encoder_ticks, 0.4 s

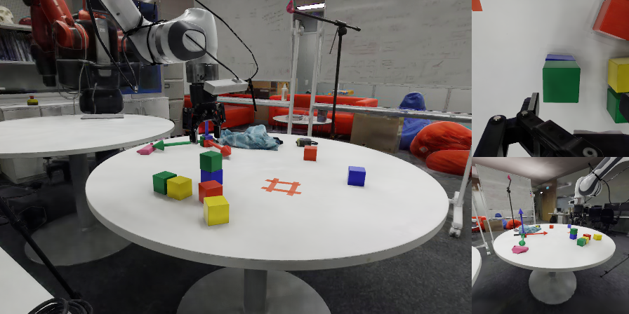R joints -4 24 1 -109 -2 135 -86, 638 -34 140, 4 -3 -100, -100 9 -4, 89. Camera 26 -580 333, 78 56 -28, 59 -81 1
2002,2316,2065,812,2025,3579,1065,89

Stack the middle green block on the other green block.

1994,2385,2071,889,2041,3548,1051,89
